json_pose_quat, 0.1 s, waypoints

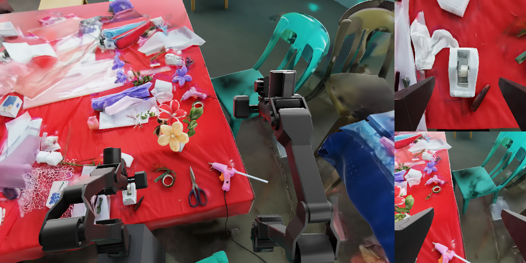R 352 -227 409, 78 2 -63, 1 -100 -1, 86. L 222 252 91, 29 4 -96, 13 -99 -1, 80. Camera -134 -24 975, 56 -1 -83, -3 -100 -1
{"right": {"position": [0.352, -0.227, 0.409], "rotation": [0.007, -0.902, -0.003, -0.432], "gripper": 0.086}, "left": {"position": [0.222, 0.252, 0.091], "rotation": [0.012, -0.987, -0.062, -0.146], "gripper": 0.080}}

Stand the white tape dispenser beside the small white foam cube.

{"right": {"position": [0.352, -0.226, 0.409]}, "left": {"position": [0.214, 0.254, 0.071], "rotation": [0.010, -0.989, -0.066, -0.131]}}
